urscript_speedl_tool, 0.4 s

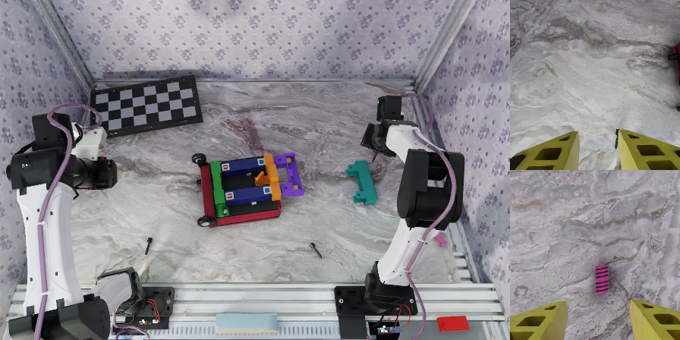R 372 895 615, 20 87 46, 90 2 -43, 42. L -343 698 396, -1 89 46, 100 -1 3, 24. Camera 953, 0 86 50, 100 0 0

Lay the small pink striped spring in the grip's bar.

speedl(in_tool([-0.005, -0.002, 0.027, 0.00, 0.01, 0.00]), a=5) # right
rq_move(140) # right
speedl(in_tool([0.000, 0.000, 0.000, 0.00, 0.00, 0.00]), a=5) # left
rq_move(189) # left
